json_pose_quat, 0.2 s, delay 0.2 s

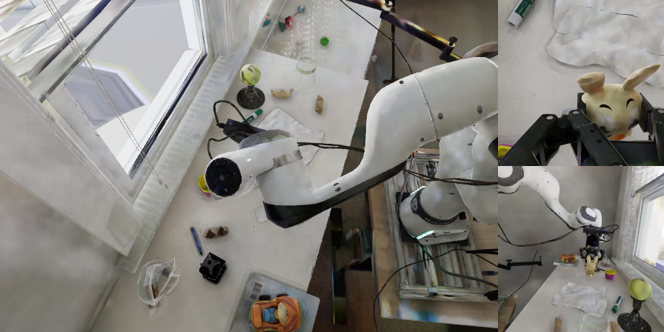R 536 -15 91, -17 -49 -85, -95 30 2, 50. Camera 533 399 915, 3 -45 -89, -100 -7 0
{"arm": {"position": [0.536, -0.015, 0.091], "rotation": [0.225, 0.571, -0.775, 0.152], "gripper": 0.050}}

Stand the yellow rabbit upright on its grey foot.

{"arm": {"position": [0.554, -0.030, 0.090], "rotation": [0.394, 0.503, -0.717, 0.279], "gripper": 0.010}}
